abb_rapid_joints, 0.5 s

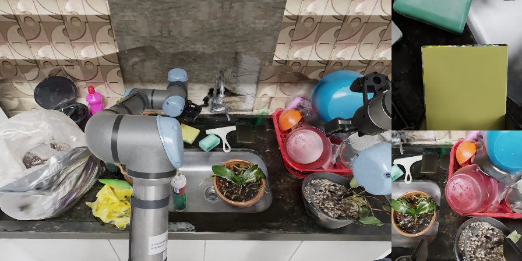R joints -71 -52 -113 -78 82 15, 364 -359 413, 47 2 -88, 3 -100 -1, 88. L joints -94 -130 -75 -64 90 114, 716 121 54, 0 0 -100, -88 47 0, 81. Camera -155 46 957, 70 0 -72, 1 -100 0
T_ROB_R: MoveAbsJ [-71.0,-52.3,-112.8,-78.1,82.5,15.4], vmax, fine, tool0;
T_ROB_R: g_MoveTo 87.6;
T_ROB_L: MoveAbsJ [-93.9,-130.3,-75.5,-64.3,90.1,113.5], vmax, fine, tool0;
T_ROB_L: g_MoveTo 81.3;

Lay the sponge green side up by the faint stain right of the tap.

T_ROB_L: MoveAbsJ [-93.9,-129.9,-75.5,-64.4,90.1,113.4], vmax, fine, tool0;
T_ROB_L: g_MoveTo 41.4;
